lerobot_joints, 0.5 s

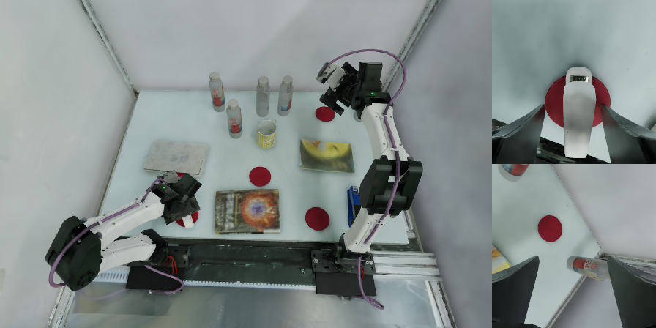R joints -3 104 96 -27 -19 -58, 523 -303 256, 80 29 -53, 60 -53 60, 87. L joints -35 63 28 -45 -23 -60, 153 245 27, 37 21 -91, 46 -89 -2, 69. Camera -175 -24 950, 50 5 -86, 4 -100 -3
{"right_j1.pos": -3.4, "right_j2.pos": 103.6, "right_j3.pos": 96.3, "right_j4.pos": -27.4, "right_j5.pos": -19.0, "right_j6.pos": -57.6, "right_grip.pos": 99, "left_j1.pos": -35.5, "left_j2.pos": 62.5, "left_j3.pos": 28.0, "left_j4.pos": -45.2, "left_j5.pos": -23.0, "left_j6.pos": -60.2, "left_grip.pos": 80}

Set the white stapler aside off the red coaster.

{"right_j1.pos": -3.4, "right_j2.pos": 103.6, "right_j3.pos": 96.3, "right_j4.pos": -27.4, "right_j5.pos": -19.0, "right_j6.pos": -57.6, "right_grip.pos": 100, "left_j1.pos": -35.4, "left_j2.pos": 63.0, "left_j3.pos": 27.8, "left_j4.pos": -43.4, "left_j5.pos": -20.9, "left_j6.pos": -58.4, "left_grip.pos": 79}
